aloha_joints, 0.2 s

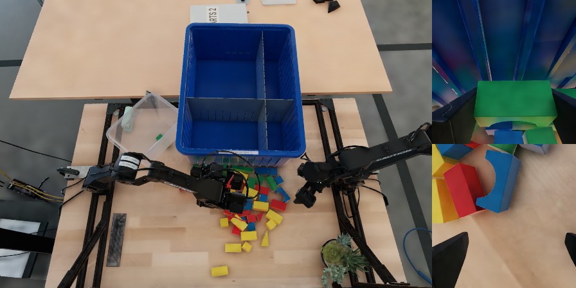R joints 10 44 18 -39 -7 54, -52 -288 51, -20 38 -90, 70 -59 -40, 80. L joints -11 132 97 -56 -56 -92, 51 12 71, 81 -14 -56, -18 -98 -1, 55. Camera -304 22 1037, 42 0 -91, -2 -100 -1
[-0.200, 2.312, 1.689, -0.984, -0.974, -1.605, 0.68, 0.183, 0.776, 0.321, -0.684, -0.116, 0.941, 1.00]

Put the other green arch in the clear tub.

[-0.209, 2.292, 1.690, -1.061, -0.940, -1.586, 0.17, 0.183, 0.776, 0.321, -0.684, -0.116, 0.941, 1.00]
